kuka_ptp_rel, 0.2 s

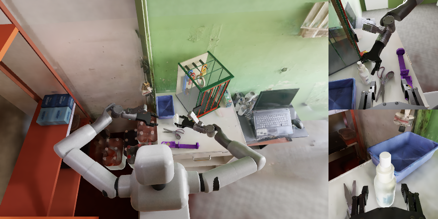R joints 66 71 -95 -101 69 -7 19, 478 -145 78, 54 78 -32, 82 -57 0, 63. L joints -118 50 122 -99 -87 4 -51, 399 12 241, -6 -91 -41, -100 7 -1, 50. Camera -133 -25 1241, 52 -1 -85, -5 -100 -1

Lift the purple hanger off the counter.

R: PTP_REL {A1 0.09, A2 1.18, A3 0.06, A4 -0.55, A5 0.04, A6 -0.08, A7 0.69}
L: GRIP(50.3)
